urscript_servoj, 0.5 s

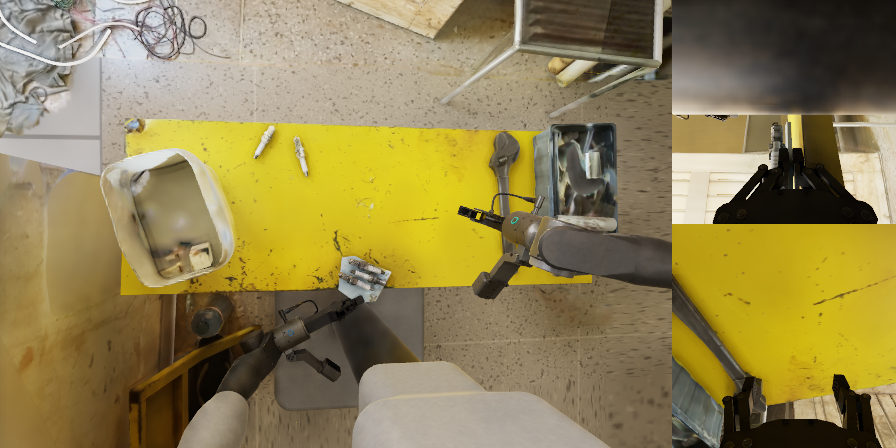R joints 87 47 -125 -119 -30 7 59, 308 -194 134, 17 -4 -98, 26 97 0, 72. L joints 18 24 43 -51 104 -10 69, 118 36 15, 43 -90 0, 0 0 -100, 4. Camera 309 209 905, -2 -13 -99, -1 -99 13
servoj([1.5161, 0.8263, -2.1818, -2.0712, -0.5318, 0.1306, 1.0356]) # right
rq_move(3) # right
servoj([0.3150, 0.4137, 0.7560, -0.8848, 1.8175, -0.1690, 1.2118]) # left
rq_move(242) # left

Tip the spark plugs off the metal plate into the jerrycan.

rq_move(0) # right
servoj([0.3790, 0.4741, 0.7362, -1.0374, 1.7965, -0.1821, 1.1447]) # left
rq_move(255) # left
